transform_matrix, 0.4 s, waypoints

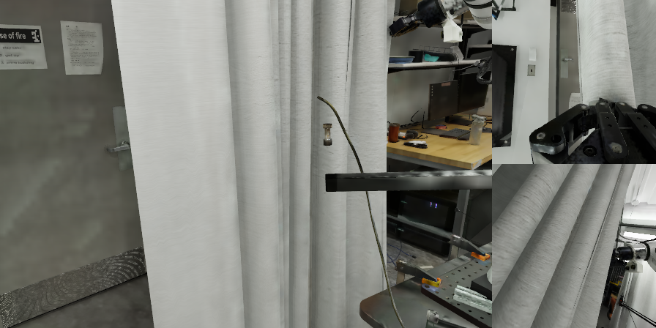R 488 -45 579, 80 35 -48, -39 92 1, 6. Camera -302 865 548, 83 -47 -30, -50 -87 0
matrix: -0.445 -0.393 0.804 0.488 -0.177 0.919 0.351 -0.045 -0.878 0.014 -0.479 0.579; gripper: 0.006

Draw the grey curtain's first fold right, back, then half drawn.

matrix: -0.481 -0.257 0.838 0.509 -0.129 0.967 0.222 -0.132 -0.867 -0.002 -0.498 0.579; gripper: 0.000
